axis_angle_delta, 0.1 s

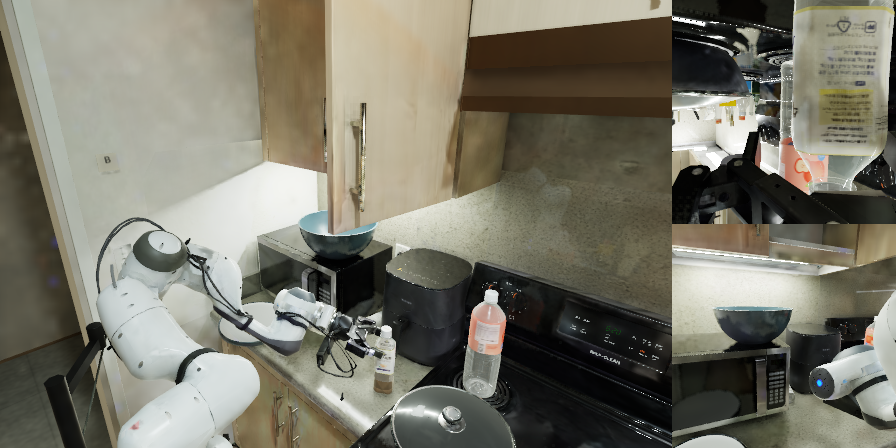R 546 -50 162, 39 -88 -28, 91 41 -1, 88. Camera -232 -530 858, 71 61 -33, 65 -76 0

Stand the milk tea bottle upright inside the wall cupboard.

position: 0.6 -0.2 -2.9; rotation: 0.25 -0.96 0.13 0.4; gripper: 8.8
